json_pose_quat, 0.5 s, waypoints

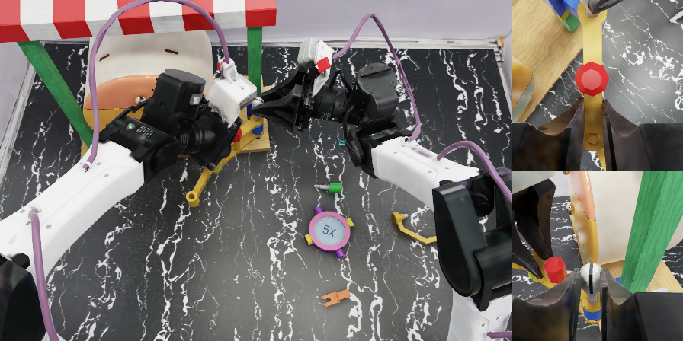R 447 14 204, 17 99 4, 99 -17 -1, 19. L 389 78 153, 51 -50 -70, -70 -72 0, 16. Camera -7 10 853, 44 1 -90, 3 -100 0
{"right": {"position": [0.447, 0.014, 0.204], "rotation": [0.466, -0.532, -0.447, -0.548], "gripper": 0.019}, "left": {"position": [0.389, 0.078, 0.153], "rotation": [0.148, 0.854, -0.345, 0.360], "gripper": 0.016}}

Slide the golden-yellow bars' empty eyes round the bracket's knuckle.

{"right": {"position": [0.447, 0.014, 0.183], "rotation": [0.468, -0.531, -0.451, -0.544], "gripper": 0.000}, "left": {"position": [0.389, 0.077, 0.153], "rotation": [0.150, 0.855, -0.346, 0.357], "gripper": 0.000}}
